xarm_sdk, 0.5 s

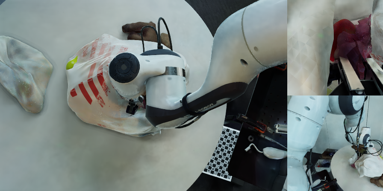R 553 221 107, -7 -1 -100, -14 99 0, 24. Camera 472 361 1045, 7 -16 -98, -91 -41 0
arm.set_servo_cartesian([553.4, 220.7, 106.9, -180.0, -4.3, -172.0])
arm.set_gripper_position(229)

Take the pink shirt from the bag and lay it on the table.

arm.set_servo_cartesian([554.0, 221.0, 138.5, -180.1, -4.3, -172.1])
arm.set_gripper_position(3)
